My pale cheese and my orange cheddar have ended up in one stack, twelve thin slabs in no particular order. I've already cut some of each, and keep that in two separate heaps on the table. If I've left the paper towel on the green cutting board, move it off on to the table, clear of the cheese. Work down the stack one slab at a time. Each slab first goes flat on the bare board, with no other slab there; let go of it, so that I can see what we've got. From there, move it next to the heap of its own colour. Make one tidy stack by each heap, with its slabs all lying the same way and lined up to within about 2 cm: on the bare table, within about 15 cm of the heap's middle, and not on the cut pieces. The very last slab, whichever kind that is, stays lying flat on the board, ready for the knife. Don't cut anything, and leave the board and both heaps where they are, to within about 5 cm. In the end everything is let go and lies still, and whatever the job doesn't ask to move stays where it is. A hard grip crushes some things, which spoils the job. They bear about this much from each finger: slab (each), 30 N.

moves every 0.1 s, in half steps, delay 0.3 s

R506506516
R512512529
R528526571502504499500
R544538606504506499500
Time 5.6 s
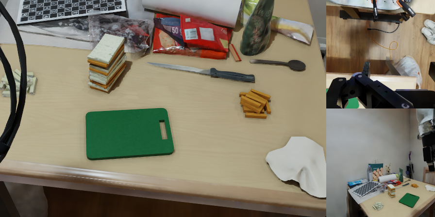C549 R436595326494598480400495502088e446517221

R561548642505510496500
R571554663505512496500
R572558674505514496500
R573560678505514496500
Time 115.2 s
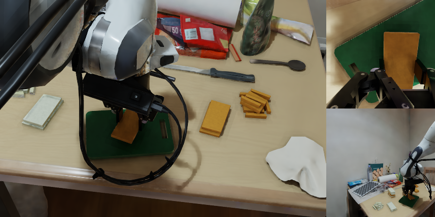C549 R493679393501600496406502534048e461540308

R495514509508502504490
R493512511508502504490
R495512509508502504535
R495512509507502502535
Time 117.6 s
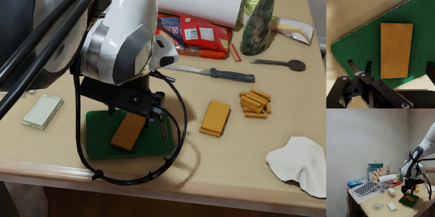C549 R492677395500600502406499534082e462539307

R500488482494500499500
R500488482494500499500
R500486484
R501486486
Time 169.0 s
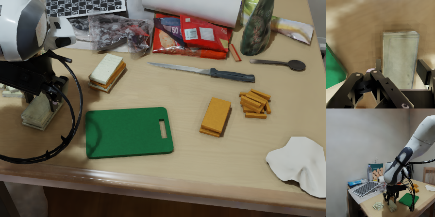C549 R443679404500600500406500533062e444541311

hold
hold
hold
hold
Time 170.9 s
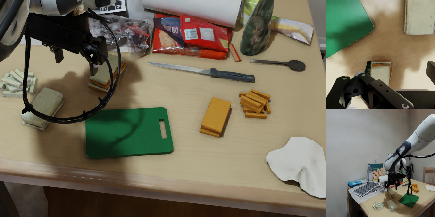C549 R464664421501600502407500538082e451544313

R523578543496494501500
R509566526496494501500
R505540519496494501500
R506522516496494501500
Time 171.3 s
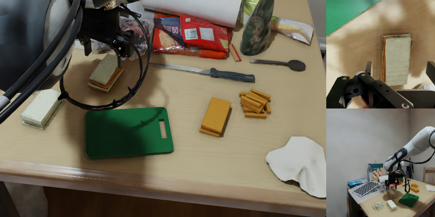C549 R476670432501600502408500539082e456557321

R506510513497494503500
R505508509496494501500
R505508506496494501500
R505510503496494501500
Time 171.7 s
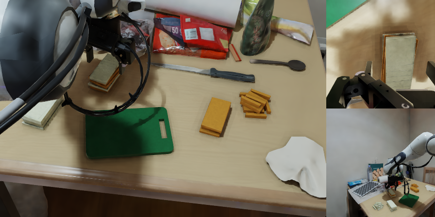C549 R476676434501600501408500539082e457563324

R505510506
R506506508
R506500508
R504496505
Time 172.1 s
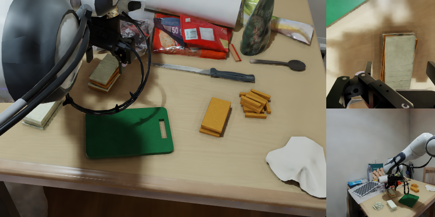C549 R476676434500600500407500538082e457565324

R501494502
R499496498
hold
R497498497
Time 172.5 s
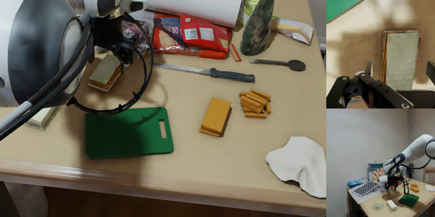C549 R477677435500600500407500536082e457567325

R497498497
R497498497
R497498497
R497498497
R497498497
R497498497
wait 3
R500498497500502500460
R500498497500502500460
R500498497500502500460
R500498497500500500461
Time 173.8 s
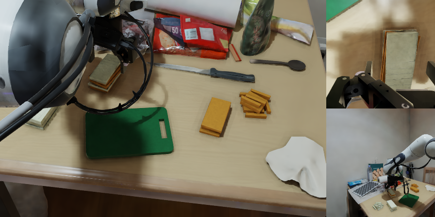C549 R476677435500600500407500536081e457567325

R500498497500500500471
R500498497500500500482
R502500499500500500489
R502500499500500500489
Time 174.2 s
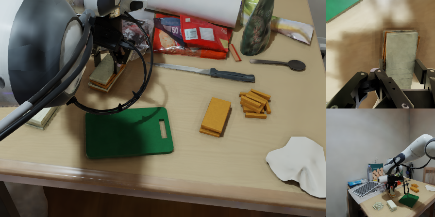C549 R476677435500600500407500537044e457567325

R501500502500500500490
hold
hold
hold
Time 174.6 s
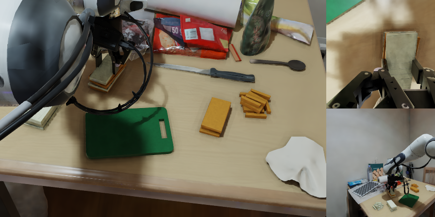C549 R476677434500600500407500537040e457566325

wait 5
R501488502
R501476502
R501460502
R499450498
R500454497
R499462496
R501480494
R501494492
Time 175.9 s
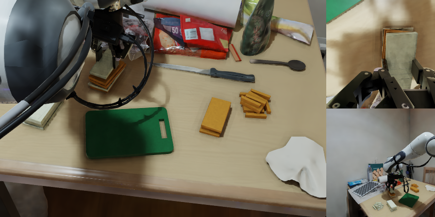C549 R476672435500600501407500537040e457564324

R501502492
R501504492
R502504493
R502504493
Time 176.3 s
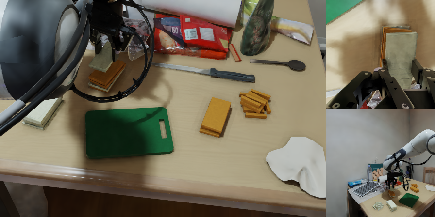C549 R476668436500600501407499537040e457562323

R501504494
R502502496
hold
hold
hold
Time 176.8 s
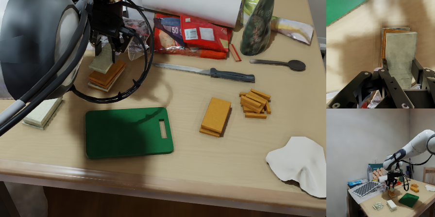C549 R476668435499600500407500537040e457562323

R507500484
R513502468
R528506427
R542508397
R552510366
R555510342504496499490
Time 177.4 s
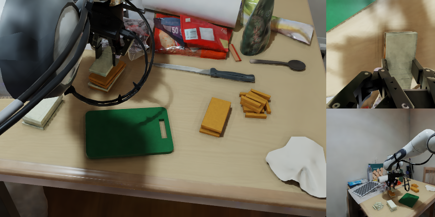C549 R477669432499600498407500537040e457560322

R550510341504494499490
R542512348506494501490
R531520372506494501490
R525530396507496499490
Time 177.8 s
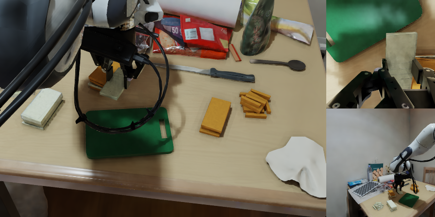C549 R486672415500600497407501537040e459549316

R514540436507496499490
R507548471507496499490
R502540496507498499490
R502532512507498499490
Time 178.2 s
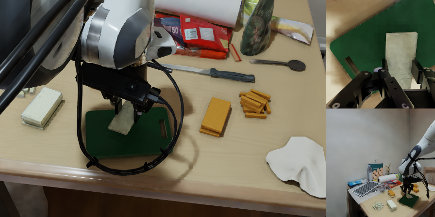C549 R491677395500600496407501536040e461540308

R502522522508498501490
R502516524508498501490
R503514526508498501490
R502512524508498501490
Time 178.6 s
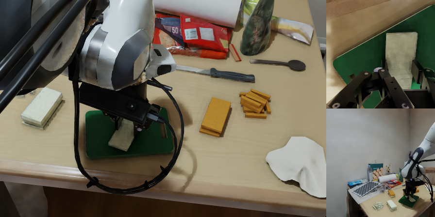C549 R492681390500600496407501536040e462539308

R502512524508498501540
R502512524508498501540
R503510519506500501540
R503508513503500500531
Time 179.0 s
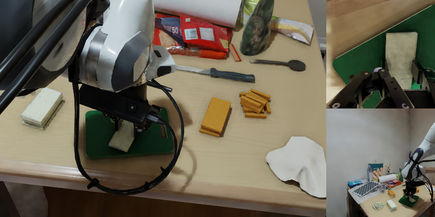C549 R492682390500600497406501535040e462540308

R503504510501500502522
R503500510500500500512
R502500509
R501500504
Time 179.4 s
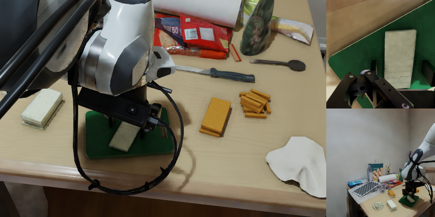C549 R492683392500600499406500535075e462541309

hold
hold
hold
R499498496
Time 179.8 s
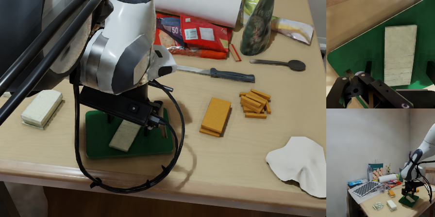C549 R492683393500600500406500535082e462541309

R499498496
R499498496
R499484496
R499470496
R499450496
R499432496
R499432493
R499438490
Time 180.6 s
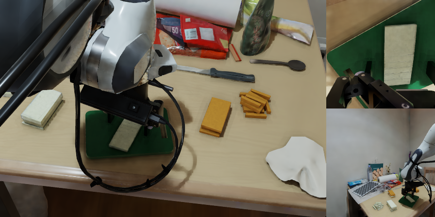C549 R492683394500600500406500535082e462541309

R501458486
R502474483
R503486482
R502490480
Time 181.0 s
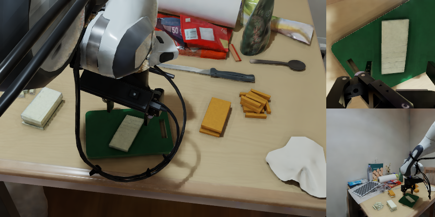C549 R492675395499600500406499535082e462538307

R503490482
R503490482
R502490483
R500490487
R498492491
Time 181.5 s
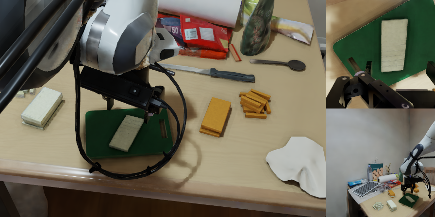C549 R492674395499600500406499535082e461537306

R496496495
R499498498
hold
hold
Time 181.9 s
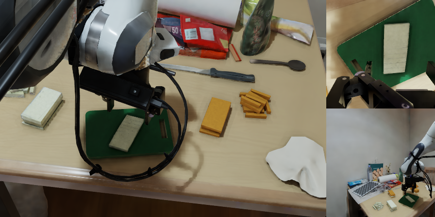C549 R492673393500600499406500535082e461536305

R503502503
R503504503
R500504503
R500504503
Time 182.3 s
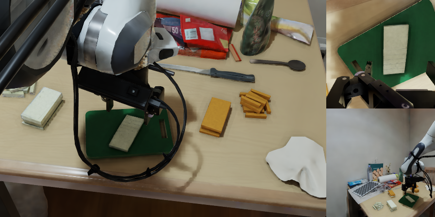C549 R492672393500600499406500535082e461536304

R500502503
R500502503
R500504503
R499516498
R499530493
R498550488
R497566487
R499562496
R500554503
R498534510506500501500
R497520513506500501500
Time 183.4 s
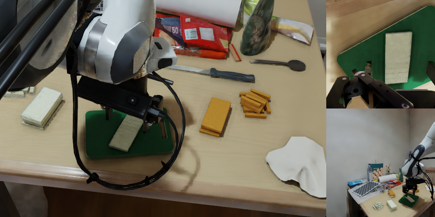C549 R491678390500600497406501535082e461537306

R499510514506500501500
R499506514506500501500
R500504516506500501500
R500504516506500501500
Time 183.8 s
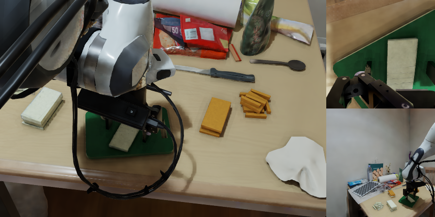C549 R491683388500600497406501535082e461539308

R499506511
R499506508
R499506506
R500504503
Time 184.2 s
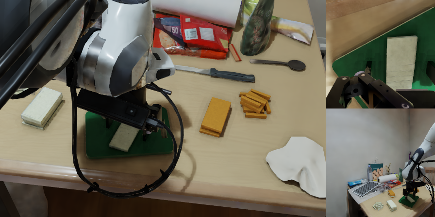C549 R491683390501600498406501535082e461539308

hold
hold
hold
hold
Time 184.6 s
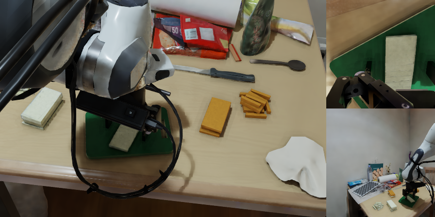C549 R491684390501600499406501535082e461540308

hold
hold
hold
R500500500500498500460
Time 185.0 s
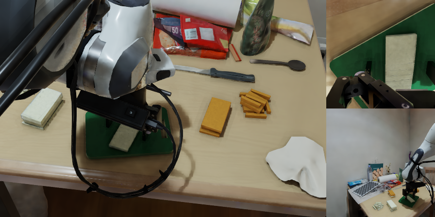C549 R491683390500600499407500536082e462540308

R500500500500498500460
R500500500500498500460
R500500500500498500460
R500500500500500500469
R500500500500500500480
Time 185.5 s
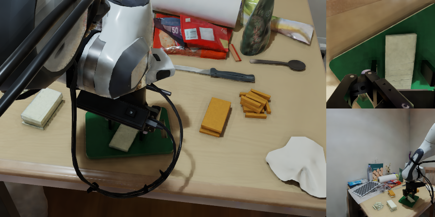C549 R491683390500600500406500535063e462540308

R500500500500500500486
R500500500500500500487
R500500500500500500488
hold
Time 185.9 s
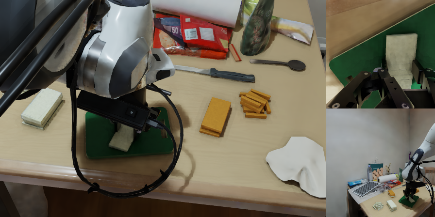C549 R491683390500600500406500535040e462540308

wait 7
R500484500
R500468500
R472440507
R444416511
R393416516
R356424521
R333442522496502498490
R330456522
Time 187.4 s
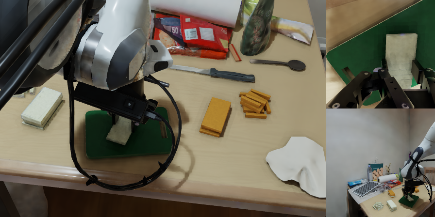C549 R488678394500600501406499534040e460538307

R348464520495502497490
R366468521495502497490
R395484518495504494490
R415500514495504494490
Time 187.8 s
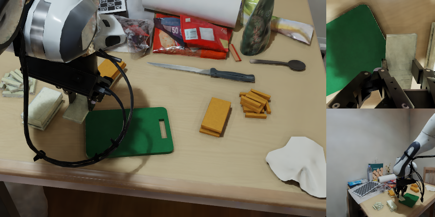C549 R463671400498600502405497532040e452535305

R451526507495504494490
R480548501495504494490
R502548499496506493490
R510542502496506493490
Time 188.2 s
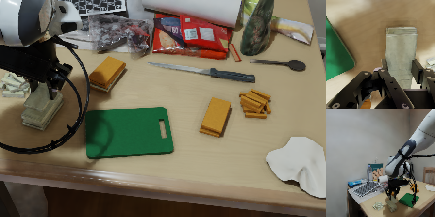C549 R444669404497600502405496531040e446536306

R509524505499504493490
R508510506501504492490
R508500506502504493490
R508496504502504493490
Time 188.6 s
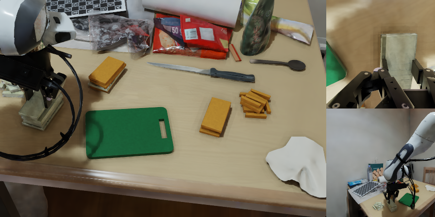C549 R442676403497600499405497531040e445539309

R508496504502504493490
R508498501502504493490
R506498501501504494490
R504498499
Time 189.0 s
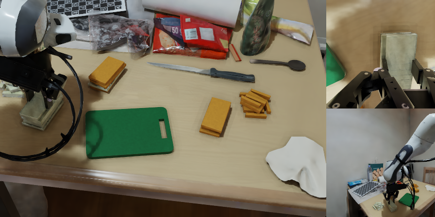C549 R442676404497600499405498531040e445540309

hold
hold
hold
hold
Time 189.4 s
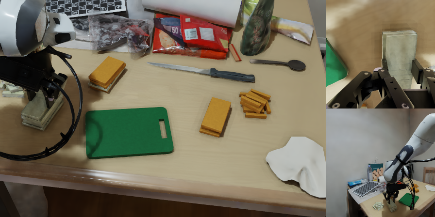C549 R443676404499600500406499533040e444540309

hold
hold
R499498498500500500540
R499498498500500500540
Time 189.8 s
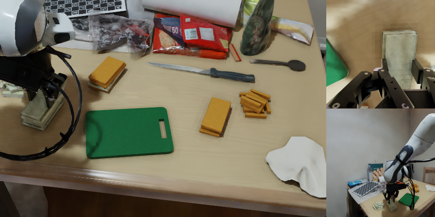C549 R443676404500600500406500533040e444540309

R499498498500500500540
R500498497500500500531
R500498497500500500521
R500498497500500500512
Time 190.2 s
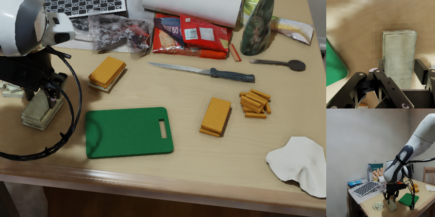C549 R443676404500600500406500533056e444540309

hold
hold
hold
hold
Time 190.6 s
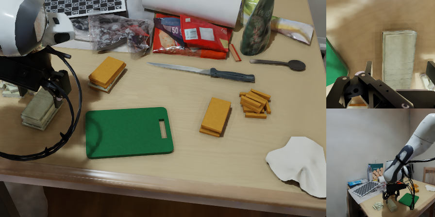C549 R443676404500600500406500533082e444540309

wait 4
R500484497
R500468497
R525448521500502500500
R549434540497504500500
R585450570497510500500
R610472598496512501500
R626500616497514503500
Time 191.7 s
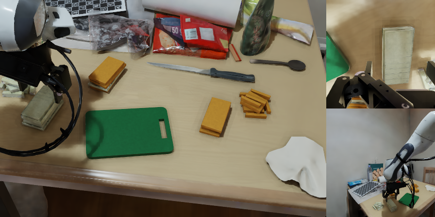C549 R444672405500600501406500534082e445539308

R629524629495514504500
R615548628495510504500
R600560623495508507500
R562578596495504507500
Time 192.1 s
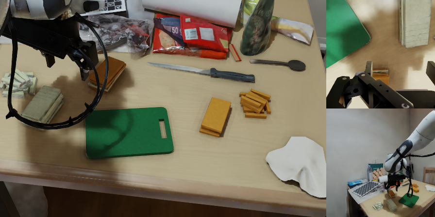C549 R460663416502600502409501542082e449541311

R533590571496500508500
R508584548496496508500
R496570532499496508500
R494546524499496508500
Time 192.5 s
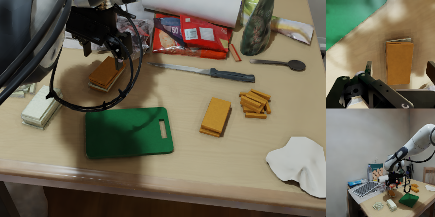C549 R476668429504600501412503548082e455555320

R494526521499496508500
R494514518499496508500
R494512515499496508500
R493514511499496508500
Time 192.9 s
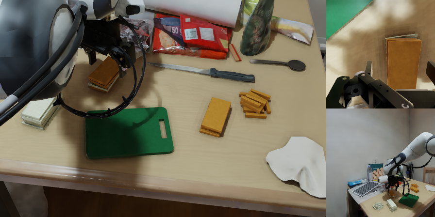C549 R477677432504600500412503548082e456563324

R494516508498496510500
R496516508499496508500
R499510511499498506500
R499502508
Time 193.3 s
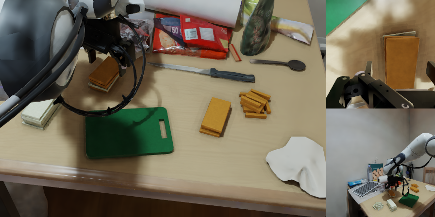C549 R477677433503600500412502548082e456565324

R498498507
R495494504
R497496500
R497498497
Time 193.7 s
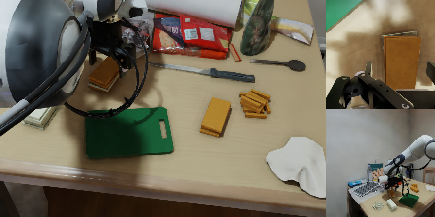C549 R477679434500600499412500547082e457567325

R499500496
R501500494
R502500496
R502500496
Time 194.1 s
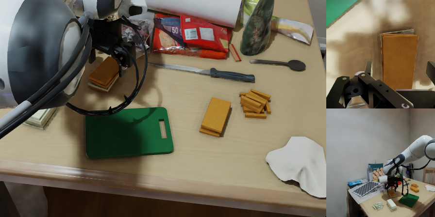C549 R476679435500600500412500547082e457568325

R501500494
R499500496
R499500496
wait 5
R499496498
R497496497
R497496497
R497496497
R499496498502500499460
R500498500502500499460
R500500500502500499460
R501502502502500499465
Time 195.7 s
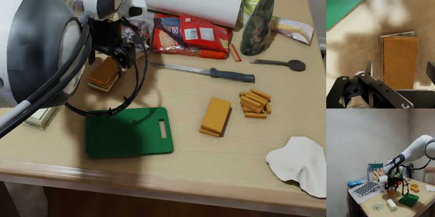C549 R476679434499600499412500547081e457567325

R503504503502500499476
R503502503502500499486
R503502503502500499487
R503502503502500499487
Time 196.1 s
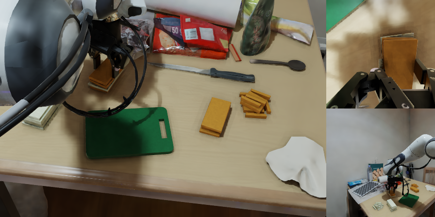C549 R476678434499600499412500547048e457566325

R503502503502500499487
R503502503
R503502503
R503502503
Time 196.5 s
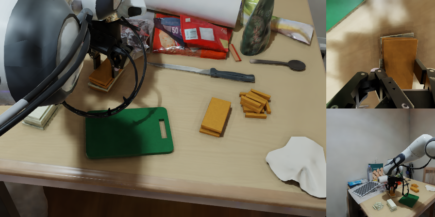C549 R476679434499600500412500547047e457566325

R503502503
R503502503
R503502503
R503502503
R503502503
R503490503
R503480503
R500464497
R499448493
R498444491
R497448487493500501490
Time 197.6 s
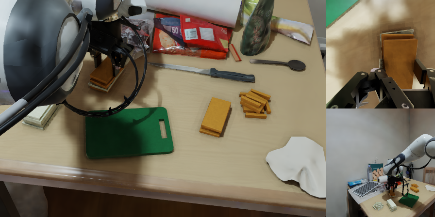C549 R476678435500600502412499547047e457566325

R496464480491500502490
R495478475490500501490
R495486475488500502490
R495488473488500502490
